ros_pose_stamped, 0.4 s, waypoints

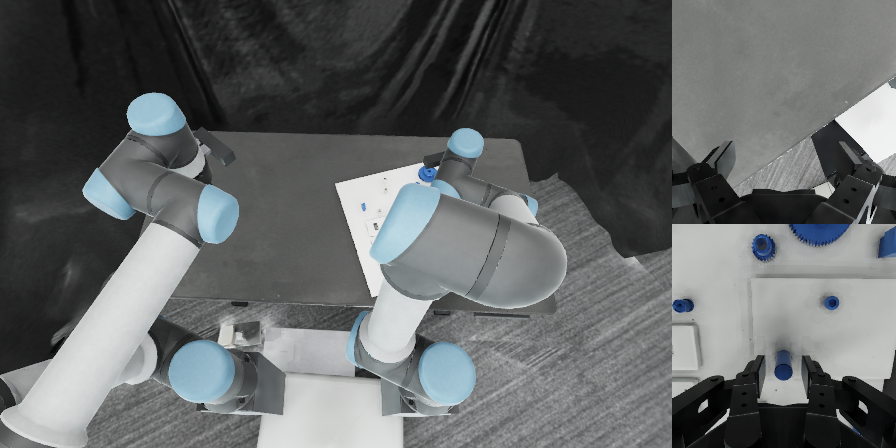R 473 -318 59, 0 0 -100, 28 -96 0, 33. L 332 252 310, 1 1 -100, -65 -76 -1, 85. Camera -92 -42 1046, 46 2 -89, 1 -100 -2
right_pose: {position: {x: 0.4727, y: -0.3178, z: 0.0593}, orientation: {x: 0.990, y: 0.141, z: 0.000, w: 0.001}}
right_gripper: {position: 0.0332}
left_pose: {position: {x: 0.3317, y: 0.2524, z: 0.3098}, orientation: {x: -0.938, y: 0.346, z: -0.004, w: 0.004}}
left_gripper: {position: 0.0849}

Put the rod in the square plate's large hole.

right_pose: {position: {x: 0.4721, y: -0.3179, z: 0.0476}, orientation: {x: 0.990, y: 0.141, z: -0.001, w: 0.000}}
right_gripper: {position: 0.0334}
